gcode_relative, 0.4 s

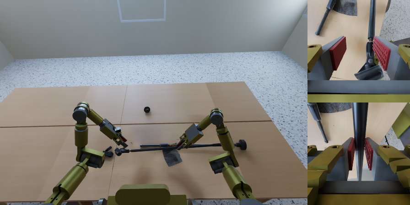R 437 -190 262, -17 58 -80, -98 -15 10, 16. L 428 166 348, -15 -53 -84, -90 -28 33, 44. Camera -71 -44 1213, 70 2 -71, -1 -100 -3

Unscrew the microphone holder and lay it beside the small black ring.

T1 G91 G1 X1.6 Y-46.6 Z25.7 A1.0 B2.7 C1.0 S0.0
T2 G91 G1 X-20.6 Y-30.7 Z43.0 A-5.5 B0.3 C-2.8 S44.7
